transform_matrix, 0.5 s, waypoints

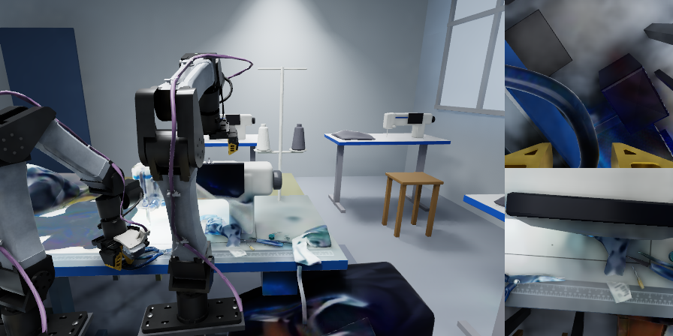R 272 -207 301, 47 -1 -89, -1 -100 1, 93. L 203 35 15, -6 -12 -99, -79 62 -3, 25. Camera -526 -216 467, 96 -13 -26, -13 -99 0
right matrix: 0.885 -0.006 0.465 0.272 0.000 -1.000 -0.013 -0.207 0.465 0.011 -0.885 0.301; gripper: 0.093
left matrix: -0.615 -0.787 -0.059 0.203 -0.778 0.617 -0.117 0.035 0.128 -0.026 -0.991 0.015; gripper: 0.025

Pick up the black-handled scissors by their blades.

right matrix: 0.885 -0.006 0.465 0.272 0.000 -1.000 -0.012 -0.207 0.465 0.011 -0.885 0.301
left matrix: -0.491 -0.871 -0.028 0.219 -0.860 0.490 -0.141 0.021 0.137 -0.045 -0.990 0.055; gripper: 0.032
